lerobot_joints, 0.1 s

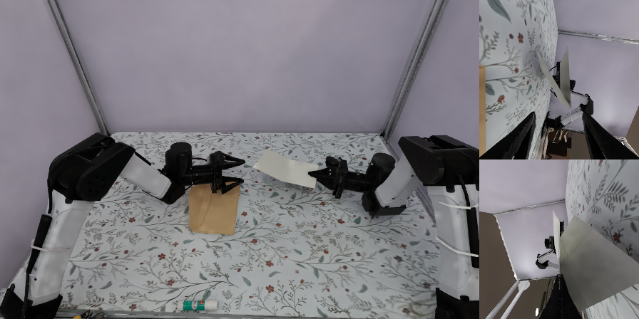R joints 3 136 55 83 -73 102, 420 -207 83, 23 97 2, -15 5 -99, 1. L joints -30 136 73 55 47 -92, 422 12 92, 22 -97 -9, 14 -6 99, 63. Camera -175 -7 646, 76 2 -65, 2 -100 -2
{"right_j1.pos": 3.4, "right_j2.pos": 136.1, "right_j3.pos": 55.1, "right_j4.pos": 83.1, "right_j5.pos": -72.7, "right_j6.pos": 102.1, "right_grip.pos": 1, "left_j1.pos": -29.8, "left_j2.pos": 136.4, "left_j3.pos": 72.9, "left_j4.pos": 55.0, "left_j5.pos": 46.6, "left_j6.pos": -91.7, "left_grip.pos": 70}

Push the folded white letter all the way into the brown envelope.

{"right_j1.pos": 3.4, "right_j2.pos": 135.8, "right_j3.pos": 55.5, "right_j4.pos": 83.1, "right_j5.pos": -72.6, "right_j6.pos": 102.0, "right_grip.pos": 0, "left_j1.pos": -32.9, "left_j2.pos": 139.0, "left_j3.pos": 80.2, "left_j4.pos": 50.3, "left_j5.pos": 43.6, "left_j6.pos": -93.0, "left_grip.pos": 70}
